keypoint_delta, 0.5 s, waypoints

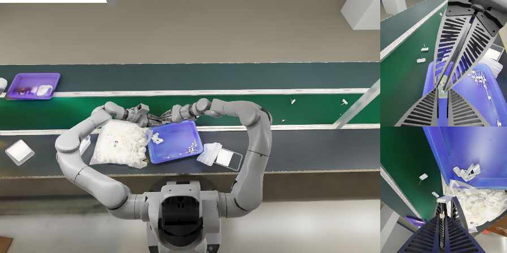R -155 1124 761, -76 62 19, -4 25 -97, 7. L -159 1166 759, 75 64 19, 29 -4 -96, 17. Camera 1326, 1 85 53, 100 -1 0

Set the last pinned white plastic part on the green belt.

R509511502500502492501498506 L500500500495501516505499484
